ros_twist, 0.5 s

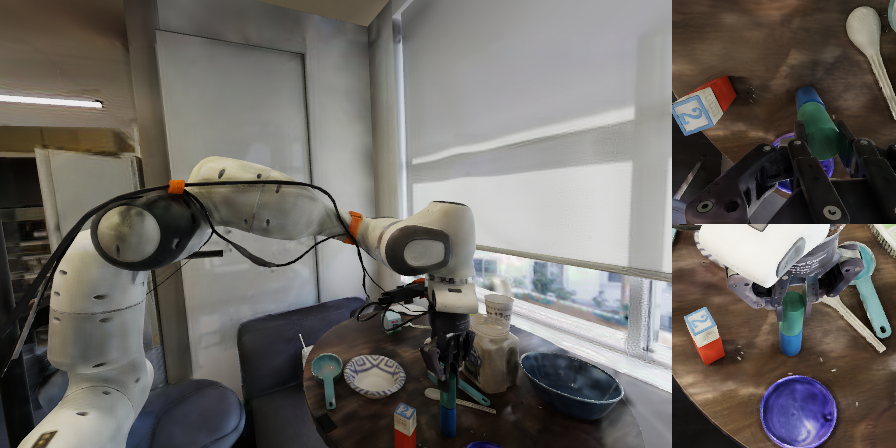R 582 -174 109, -1 1 -100, 100 9 -1, 29. Camera 183 -532 471, 44 90 -9, 90 -44 -5

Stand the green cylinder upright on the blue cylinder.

twist: {linear: {x: 0.000, y: 0.000, z: 0.000}, angular: {x: 0.00, y: 0.00, z: 0.00}}
gripper: {position: 0.000}
